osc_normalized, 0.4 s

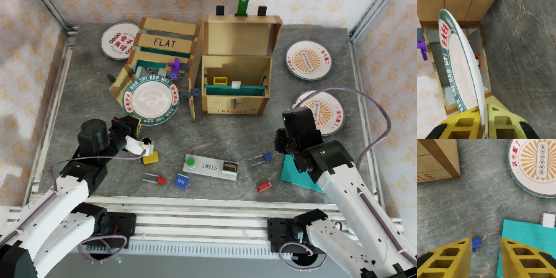R 258 -247 134, 49 -5 -87, -14 -99 -2, 28. L 304 207 113, 78 -36 -51, -46 21 -86, 5. Camera 10 -29 844, 32 2 -95, 3 -100 -1

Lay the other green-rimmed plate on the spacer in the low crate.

[0.000, 0.000, 0.000, 0.000, 0.000, 0.000, 0.41, 0.221, -0.035, 0.047, 0.007, -0.030, -0.011, 1.00]
